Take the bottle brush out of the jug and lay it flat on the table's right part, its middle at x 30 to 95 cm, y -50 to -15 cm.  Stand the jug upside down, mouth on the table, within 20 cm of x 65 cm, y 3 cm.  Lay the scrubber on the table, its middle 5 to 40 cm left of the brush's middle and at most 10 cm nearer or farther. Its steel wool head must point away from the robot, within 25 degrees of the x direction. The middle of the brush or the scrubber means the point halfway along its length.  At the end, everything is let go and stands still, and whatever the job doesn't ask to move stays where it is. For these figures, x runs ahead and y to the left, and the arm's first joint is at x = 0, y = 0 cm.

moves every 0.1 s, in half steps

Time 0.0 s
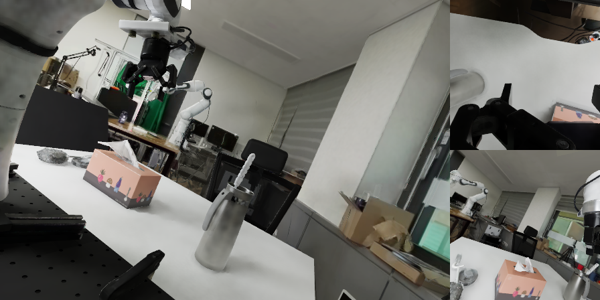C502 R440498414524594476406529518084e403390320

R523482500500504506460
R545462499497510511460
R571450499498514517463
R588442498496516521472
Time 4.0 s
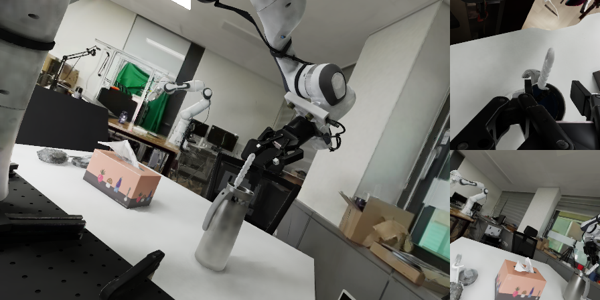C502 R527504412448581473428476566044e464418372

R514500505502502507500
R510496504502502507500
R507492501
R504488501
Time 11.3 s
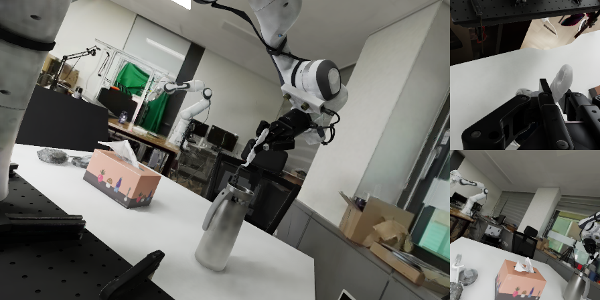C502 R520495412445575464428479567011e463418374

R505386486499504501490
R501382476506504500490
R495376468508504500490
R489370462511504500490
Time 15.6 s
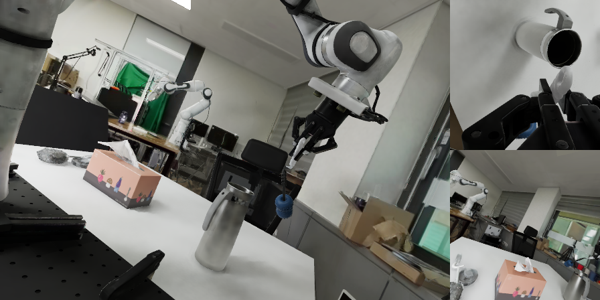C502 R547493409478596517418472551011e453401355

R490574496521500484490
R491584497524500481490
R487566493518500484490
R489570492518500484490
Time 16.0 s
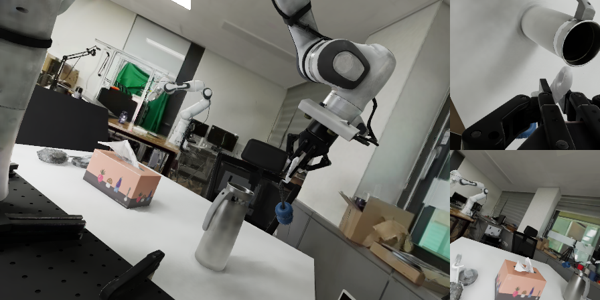C502 R549505410484595526417473548011e453401355

R491574495519498483490
R496584499522498480490
R493570493515500484490
R497578492515500484490
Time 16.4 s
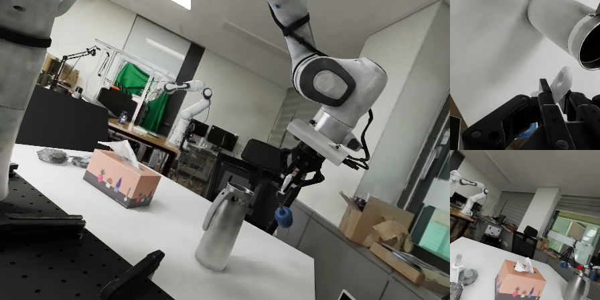C502 R550514411490593535415474545011e454401355

R501582493517500483490
R504592496519500480490
R501576490512500484490
R503582489512500484490
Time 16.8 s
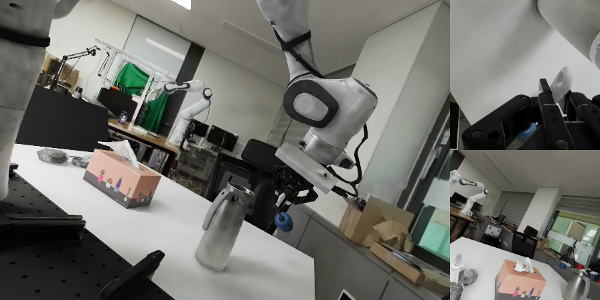C502 R552527413496589545413475543011e459405355

R504582490514500483490
R507592493517500480490
R501576487511500483490
R503582486511500483490
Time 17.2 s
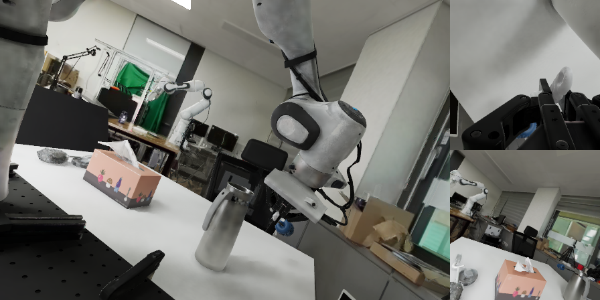C502 R554538414502584554412477540011e465409356

R504584487512500481490
R510592490514500480490
R508576486508500483490
R512582487508500483490
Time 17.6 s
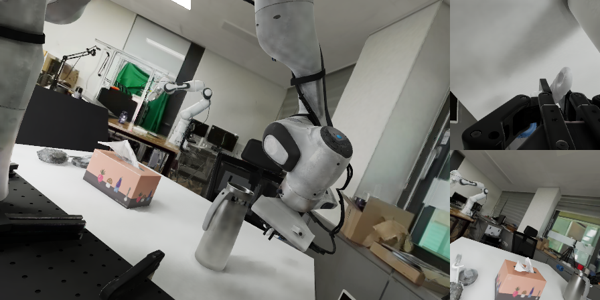C502 R555549414508578562410479538011e472415355

R514586491511500483490
R515596493512500481490
R510582487507500484490
R507586487504500487490
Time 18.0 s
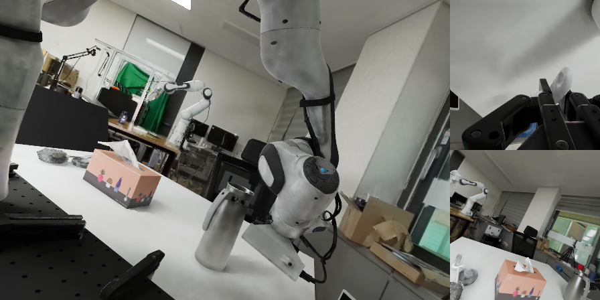C502 R557560415514572568409483537011e479424353

R504582490501500490490
R501578493501500490490
R496566493500498492490
R493558490
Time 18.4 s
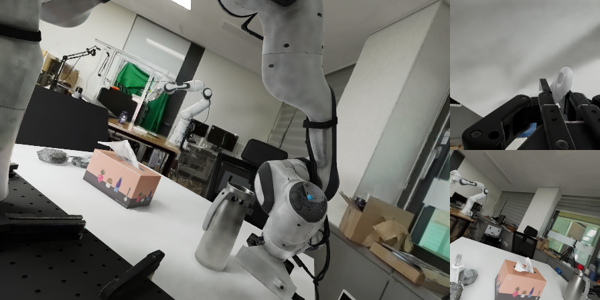C502 R559570415517569571408485537011e485431352

R491550489
R488542489
R487536490
R484532490
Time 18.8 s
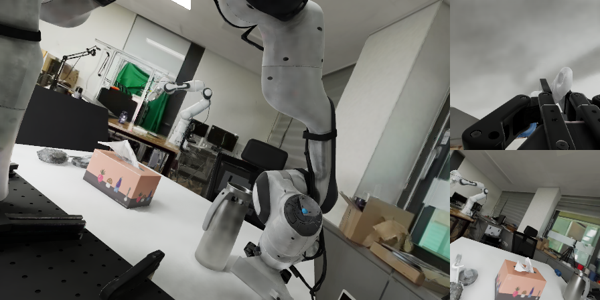C502 R560575415518568571408486537011e487436352

R483530489
R483530489
R481530488
R481528488
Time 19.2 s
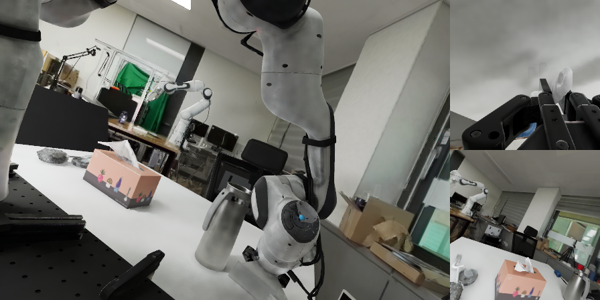C502 R560578415518568571408486537011e488438352

R481522488
R481516488
R481512488
R481510488
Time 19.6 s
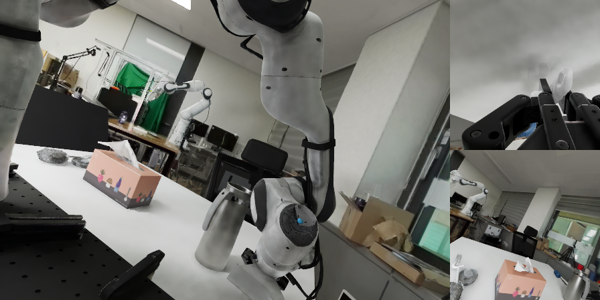C502 R560579415518568571408486537011e488439352

R481508488
R483506489
R486504489
R493500490
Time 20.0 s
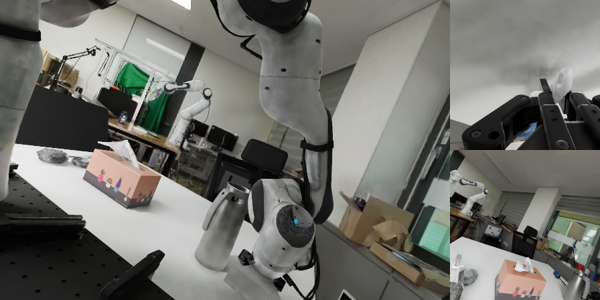C502 R558581415517569571408486536011e488439352

R496496493
R497496494
R498496496
R497494497
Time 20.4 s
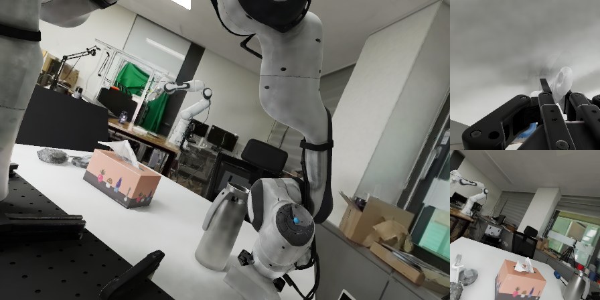C502 R558581414518569570408487536011e488439352

R499496499
hold
hold
R502498504
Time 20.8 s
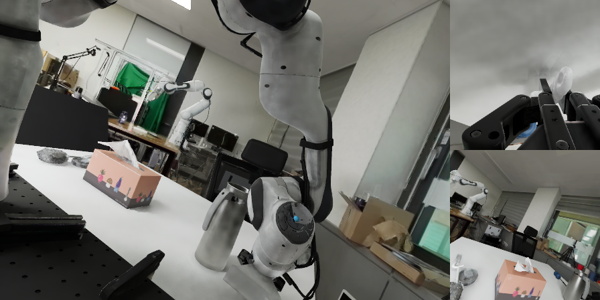C502 R558580413518570569408487536011e488438352

R502498504
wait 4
R500500503501500501523
R500500503501500501523
R501500501501500501523
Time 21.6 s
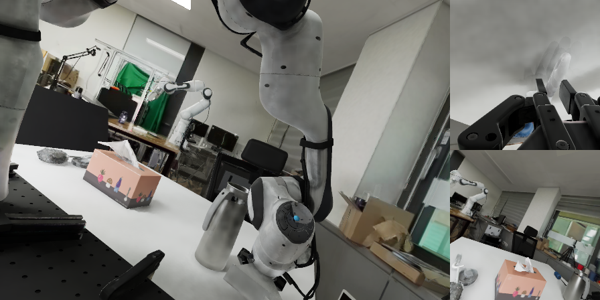C502 R558580414518570569408487536024e488438352

R501500501501500501514
R501500501501500501506
hold
hold
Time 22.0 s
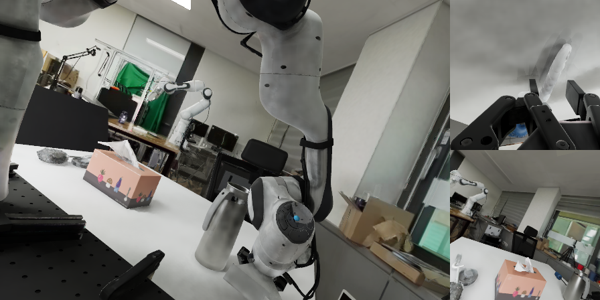C502 R558580414518570569408487537034e488438352

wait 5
R500504497
R500504497
R500504497
R499504499
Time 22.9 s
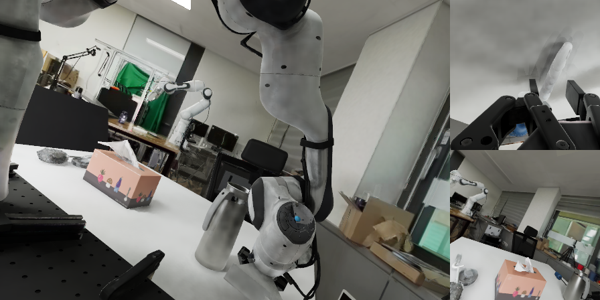C502 R558580414518569570408487536034e488438352

hold
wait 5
R500472500
R500440500
R491398497504494501494
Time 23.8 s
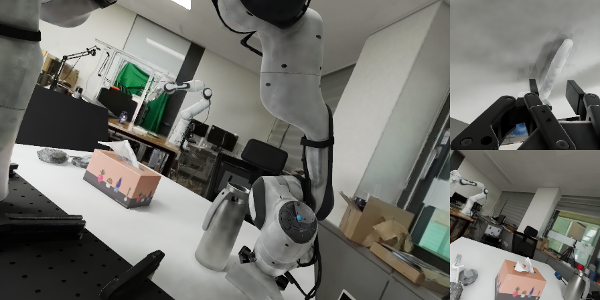C502 R558579414517569570408486536034e488438352

R480364492510488501494
R459378482520478502500
R441404471528470502500
R430438463534464505500
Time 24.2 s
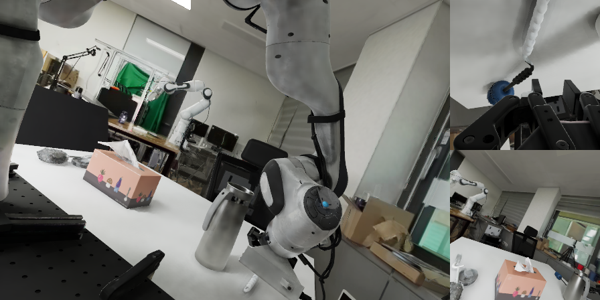C502 R556564415509563577405483525028e484428349

R427462460537462505500
R431470465537460502500
R437474473538460501500
R443476481540460499500
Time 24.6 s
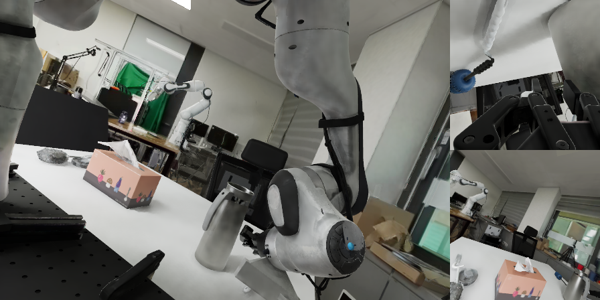C502 R545559409490548587403475502028e485429340

R450478485540460499500
R459480485541460498500
R462480485541460498500
R464480482542460496500
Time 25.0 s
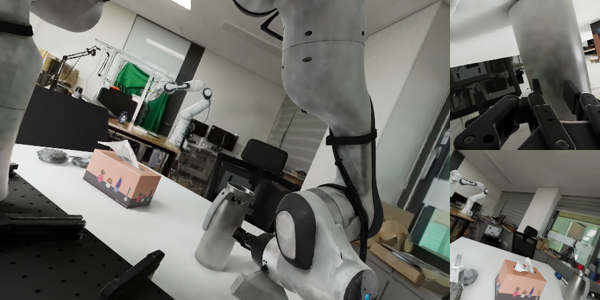C502 R533555405467529590407474474028e489436334

R464482482542462496500
R466482484544462498500
R466480484545462496500
R486486492535474495500
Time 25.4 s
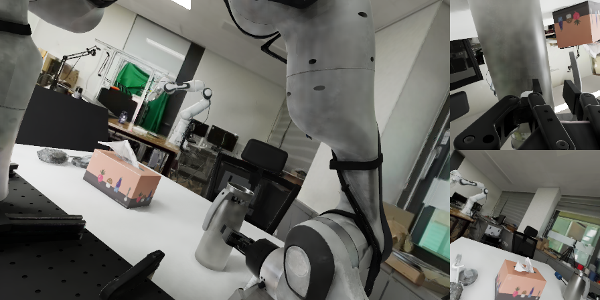C502 R525552401448512585415479451028e493446331

R489486495532476495500
R490482496532478495500
R490478496532478495500
R500484500527486495500
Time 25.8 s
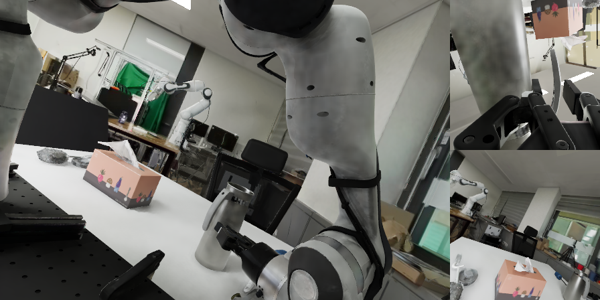C502 R520551400439503579422483440028e495453330

R503486500524488495500
R504486498524490495500e507546476
R501484499524490495500e505544474
R503482497525490494500
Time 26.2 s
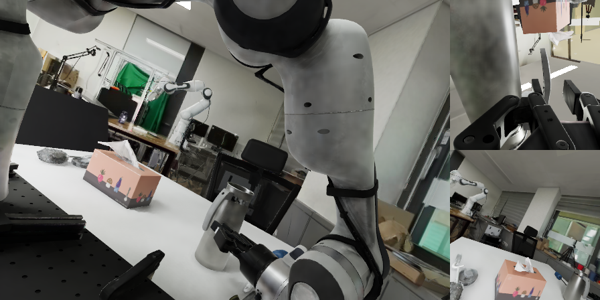C502 R517550398432496573427487432028e496459329

R503482497524490495500
R504484498524492495500
R509486503520494494500
R511488505517498494500
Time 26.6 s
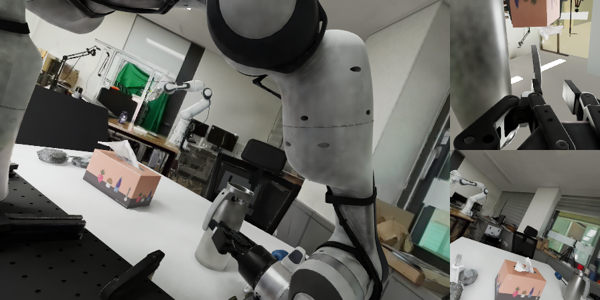C502 R516549397429492570431489428028e496462328

R516490507514502494500
R516488507513502493500
R516488507513502493500
R516488507513502493500
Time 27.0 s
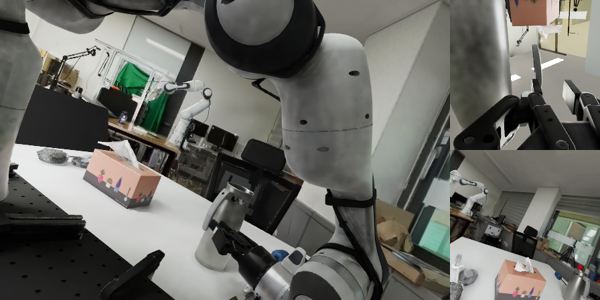C502 R516549397428490569432492428028e496464328

R514490505510502493500
R509494503507502496500
R504498501
hold
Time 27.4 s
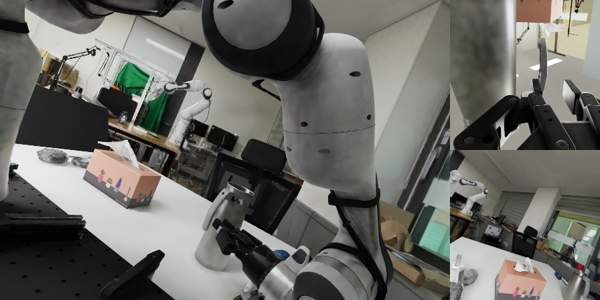C502 R518548398429490569431496428028e496465327

hold
hold
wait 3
R490498510
R481496520
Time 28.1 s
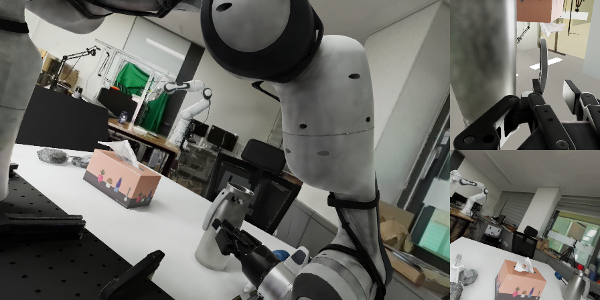C502 R518548398429489569431497428028e496465327

R468496533497502500500
R460496539
R460498542e496460499
R470496532494504497500e496462493
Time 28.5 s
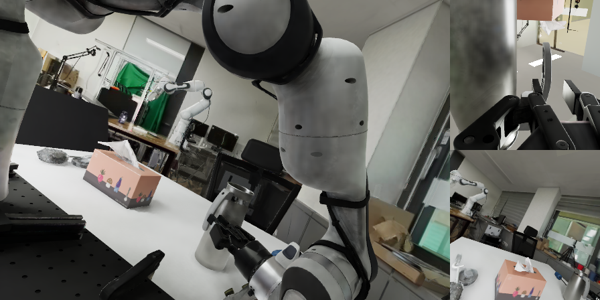C502 R513548403428487569431497427028e496464328

R475494526494504497500
R478494517494504497500
R479494513494504497500
R478496515493504496500
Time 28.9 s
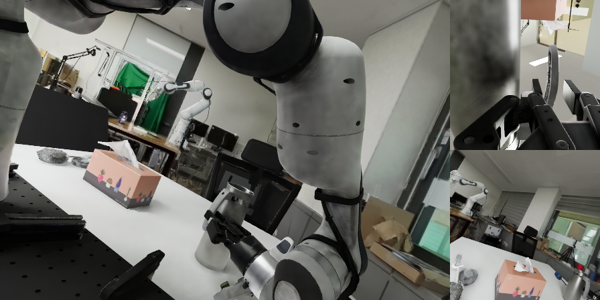C502 R511547406429486569431497428028e496463328

R478496515493504496500
R476496516493504496500e495464482
R480496515494504497500e494468477
R483496509494504497500
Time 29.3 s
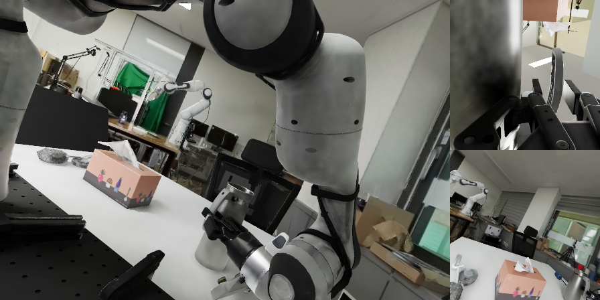C502 R509547408429487569431498428028e496462327

R489498503493504499500
R490500502492504500500
R490500502492504500500
R492500503490502499500
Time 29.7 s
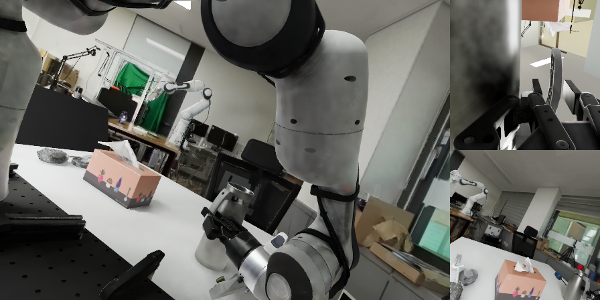C502 R509547408430487570430498429028e496461325

R492498503493502499500
R494496500494500500500
R497496500
hold
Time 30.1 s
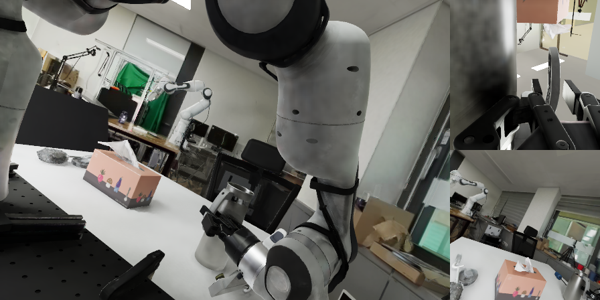C502 R508547409429490570430496429028e495458325

hold
hold
hold
hold
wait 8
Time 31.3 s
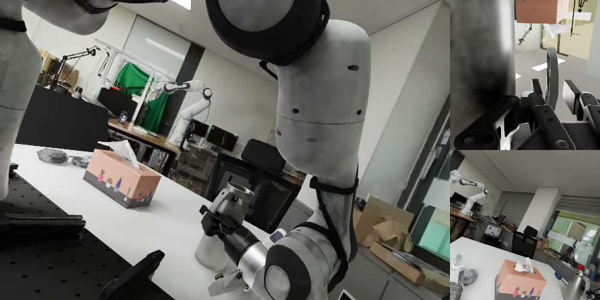C502 R507547408430490570430495429028e495458325

hold
hold
hold
hold
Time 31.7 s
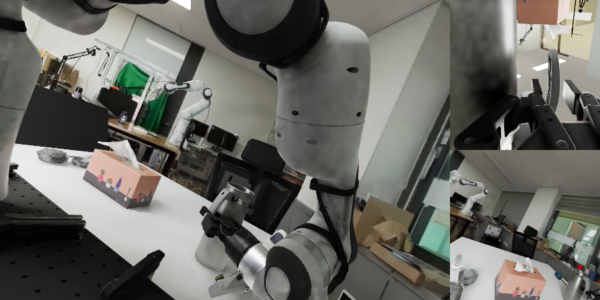C502 R508547409430490570430496429028e495459325

hold
R497496500
R497496500
R497496500500500500472
R497496500500500500472
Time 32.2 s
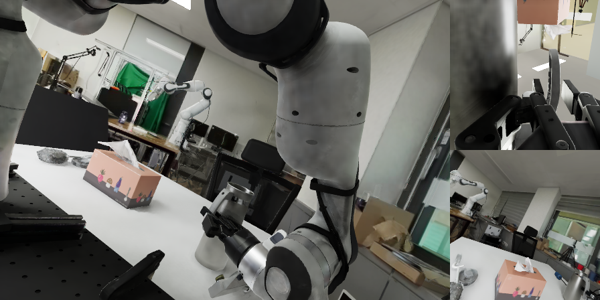C502 R508547409430490570430496429025e495459325

R497496500500500500475
R497496500500500500484
R497496500500500500489
R497496500500500500489
R497496500500500500489
R497496500
R497496500
R497496500
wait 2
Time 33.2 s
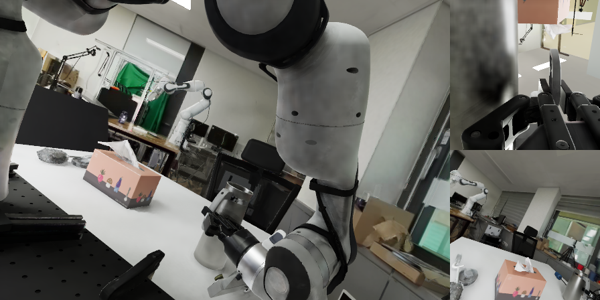C502 R508547409430489571430495429012e495459325

hold
hold
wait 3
R500472500
R500448500
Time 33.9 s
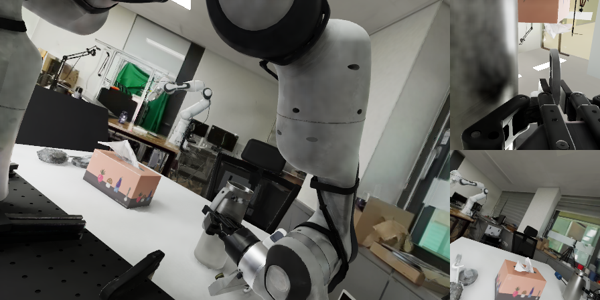C502 R508546409430489571429495429012e495458325

R500414506496500504490
R499388510492498509490
R496398518479498519490
R492416528468496528490
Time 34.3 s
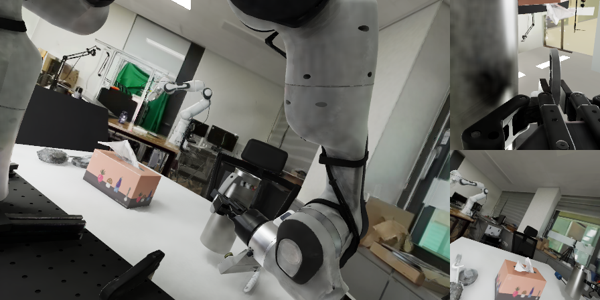C502 R509535410430490571430491430012e493448326

R489440534462496533490
R488458541460496536490e488460513
R491472544458498538490e490470516
R494478547457498539490
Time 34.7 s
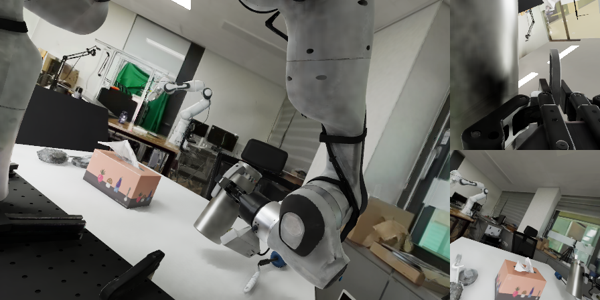C502 R507525416430491571436463433012e491440329

R498482548457500539490
R500484550456500538490
R501486551457500536490
R501490551456500538490
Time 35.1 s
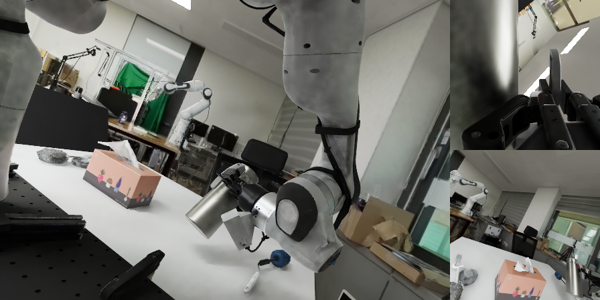C502 R507522423431492572446438442012e490437333

R501492551456500538490
R501496551456500538490
R501500551456500538490
R501504551454500539490
